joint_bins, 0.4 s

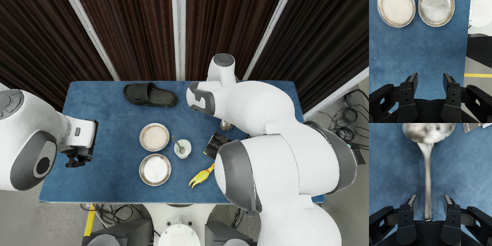R joints 10 38 -3 -106 2 144 104, 630 -166 31, -1 0 -100, -60 80 0, 42. L joints -8 -35 10 -158 7 123 42, 341 265 261, 0 0 -100, -100 -1 0, 42. Camera 194 -50 893, 37 1 -93, 3 -100 0

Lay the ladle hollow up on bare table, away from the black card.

129 128 127 128 129 128 128 125 128 128 128 128 128 128 128 126
